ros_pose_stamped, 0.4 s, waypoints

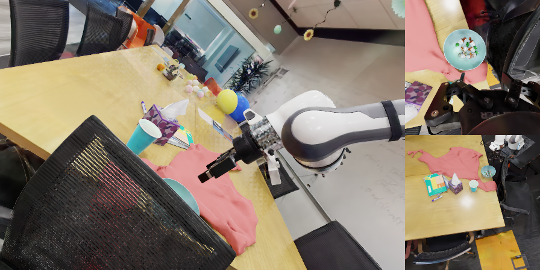R 492 119 209, 17 12 -98, -59 81 0, 88. Camera 178 600 453, 62 -73 -28, -43 -62 66
pose: {position: {x: 0.4918, y: 0.1190, z: 0.2095}, orientation: {x: -0.309, y: 0.945, z: 0.033, w: 0.099}}
gripper: {position: 0.0876}

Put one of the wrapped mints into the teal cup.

pose: {position: {x: 0.5212, y: 0.0729, z: 0.1261}, orientation: {x: -0.269, y: 0.955, z: 0.033, w: 0.118}}
